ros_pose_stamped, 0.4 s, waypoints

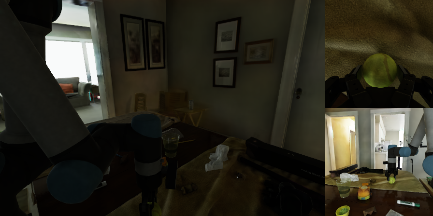R 341 -140 47, 0 0 -100, -77 -64 0, 65. Camera 121 -455 477, 63 73 -26, 75 -66 -2
pose: {position: {x: 0.3410, y: -0.1398, z: 0.0469}, orientation: {x: -0.906, y: 0.423, z: -0.001, w: 0.002}}
gripper: {position: 0.0646}

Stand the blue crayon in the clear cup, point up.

pose: {position: {x: 0.3408, y: -0.1398, z: 0.0551}, orientation: {x: -0.906, y: 0.423, z: -0.001, w: 0.002}}
gripper: {position: 0.0777}
